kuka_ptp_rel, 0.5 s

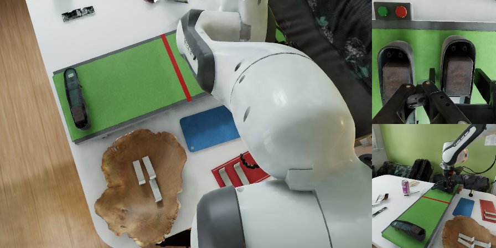R joints 15 40 -10 -94 10 134 -25, 682 76 91, -1 0 -100, -42 91 0, 56. Camera 298 178 854, 24 0 -97, 5 -100 1

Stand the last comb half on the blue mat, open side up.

PTP_REL {A1 3.97, A2 -7.44, A3 -0.40, A4 -3.37, A5 -1.75, A6 -3.84, A7 4.52}
GRIP(56.0)
